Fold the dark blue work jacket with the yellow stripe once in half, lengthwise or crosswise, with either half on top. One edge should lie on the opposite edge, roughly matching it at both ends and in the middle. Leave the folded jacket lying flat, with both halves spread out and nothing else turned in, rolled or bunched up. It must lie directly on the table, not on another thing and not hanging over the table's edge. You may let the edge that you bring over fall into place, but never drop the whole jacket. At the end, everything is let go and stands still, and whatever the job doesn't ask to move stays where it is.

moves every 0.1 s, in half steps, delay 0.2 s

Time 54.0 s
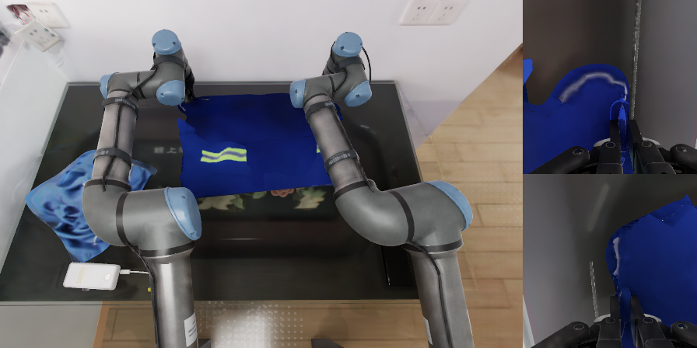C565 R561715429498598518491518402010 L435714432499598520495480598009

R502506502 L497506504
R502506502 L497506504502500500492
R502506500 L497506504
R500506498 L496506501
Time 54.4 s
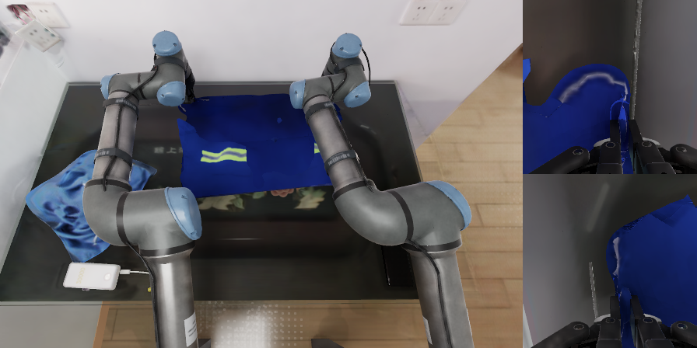C565 R561716429498598518491518402010 L435715432499598520495480598009

R500506500 L498502502
R502504500 L498504502
R502506500 L496504501
R502506500 L496504501
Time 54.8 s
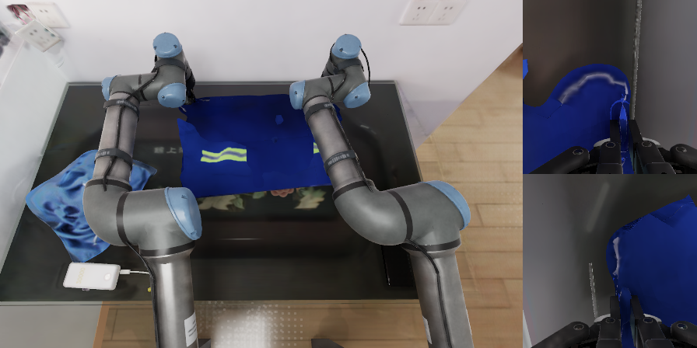C565 R561716430498598518491518402010 L435716432499598521496479598009

R500504500 L496504501
L496504501
L496502501
hold
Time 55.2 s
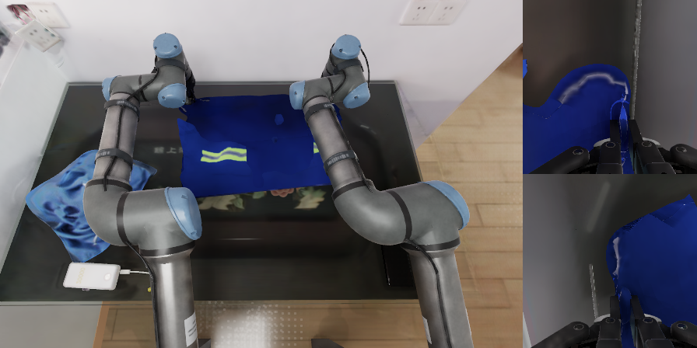C565 R561717430498598518491518402010 L435716432499598521496479598009

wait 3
R500500498500500500525 L498500500500500500527
R500500498500500500525 L498500500500500500527
R500500498500500500525 L498500500500500500527
R498496502502500500515 L500500500500500500515
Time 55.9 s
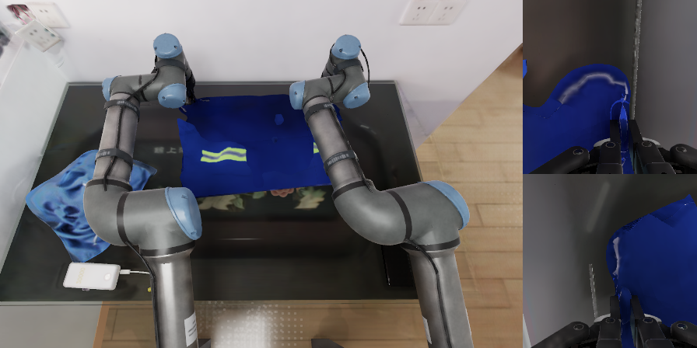C565 R561717429498598518491518402015 L435716432499598521496479598014

R498496502
hold
hold
hold
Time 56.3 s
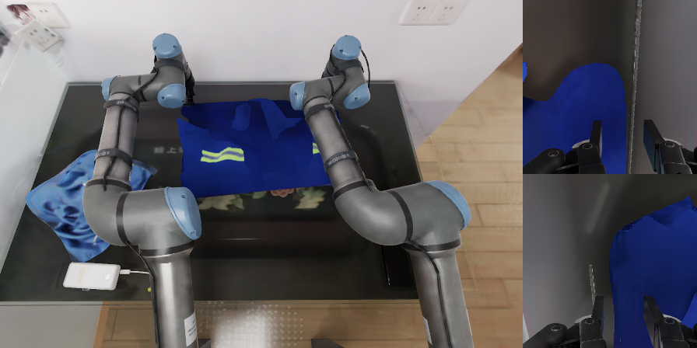C565 R561717430498598518491518402035 L435716432499598521495479598036

hold
hold
hold
hold
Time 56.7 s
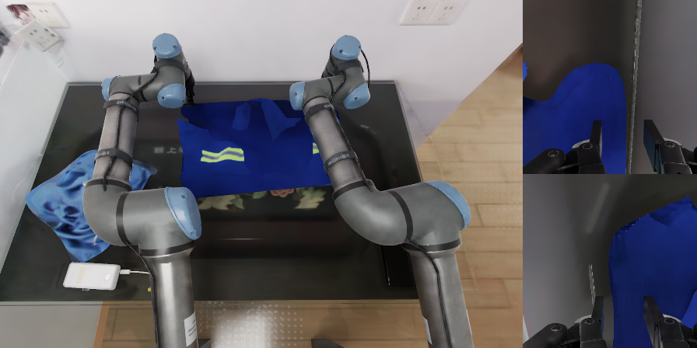C565 R561717430498598518491518402035 L435716432499598521495479598036

R501488496498500500515 L501488496500500500515
R502478492498500500515 L502476492500500500515
R502468490500500500514 L502466488500500500514
R500468490 L502464488
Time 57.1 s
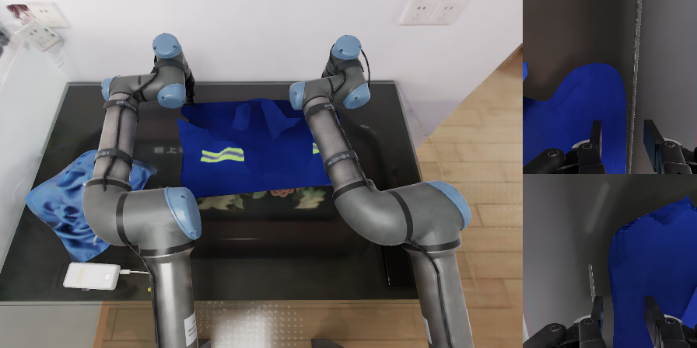C565 R561715429498598518491517402048 L435715432499598521495479598049

R500468490 L502466488
R500468490 L502466490
R502470488 L502464490
R502472488 L502466490
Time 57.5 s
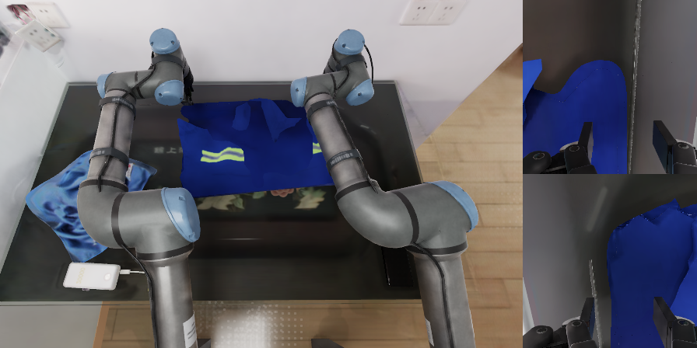C565 R561710427498598518491518402050 L435710430499598521496479598050

R501474484 L501468484
R502474480 L502472480
R503476476 L503472476
R502476478 L502472478
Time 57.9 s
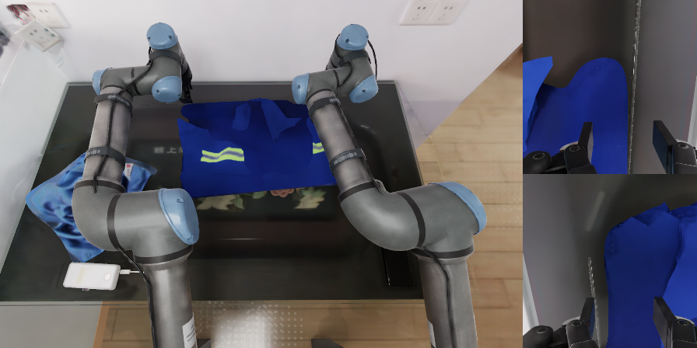C565 R561705425498598518491518402050 L435705428499598521496479598050

R502478478 L502472478
R502476478 L502470478
R503476476 L502470478
R502476478 L502472478
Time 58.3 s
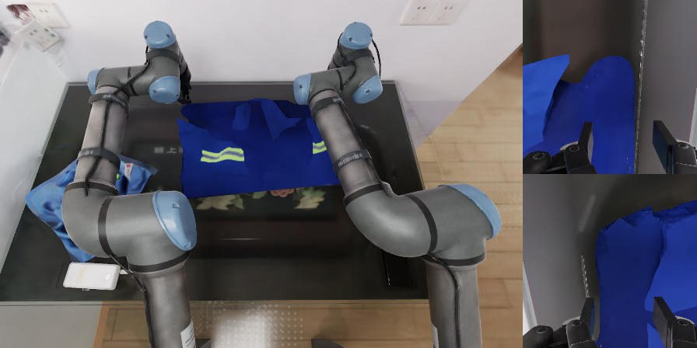C565 R562701421498598518491518402050 L436701424499598521496479598050

R503486486 L501482486
R501494494 L501490494
L500494500
L500496500
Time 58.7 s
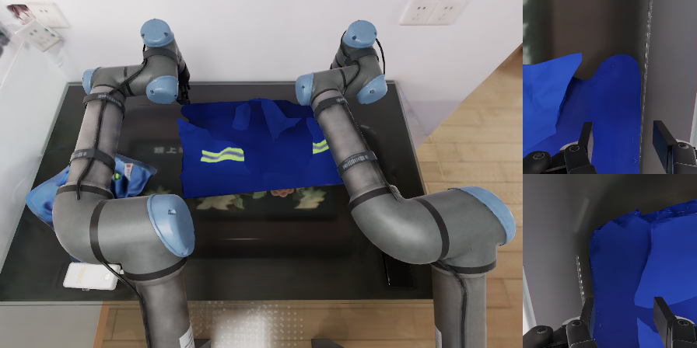C565 R562697418498598518491518402050 L436697420499598521496479598050

hold
hold
hold
hold
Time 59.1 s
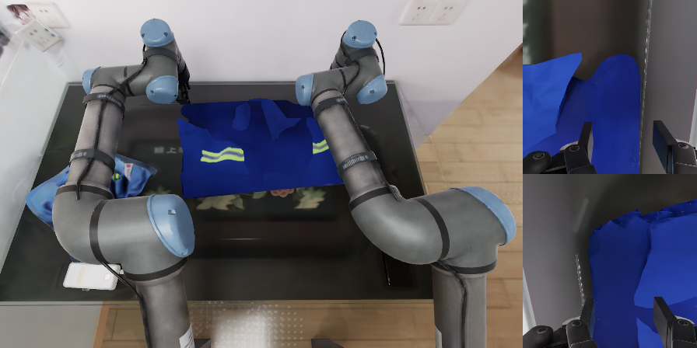C565 R562697418498598518491518402050 L436697421499598521496479598050

hold
hold
hold
hold
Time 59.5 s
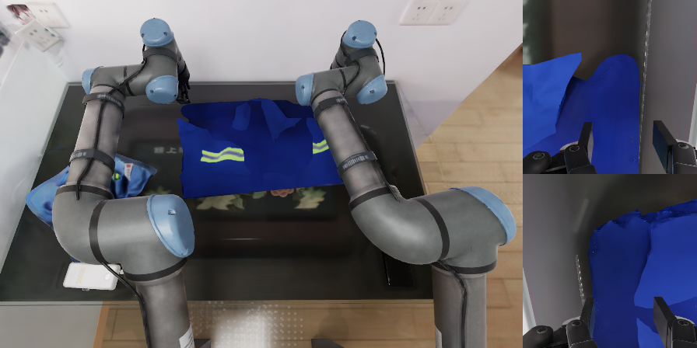C565 R562697418498598518491518402050 L436696421499598521495479598050

hold
hold
hold
hold
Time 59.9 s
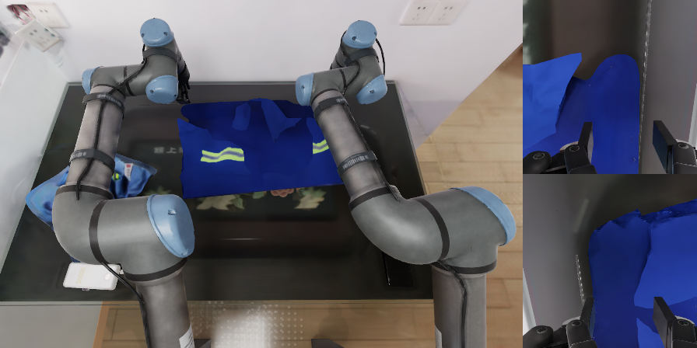C565 R562697418498598518491518402050 L436696421499598521495479598050

done
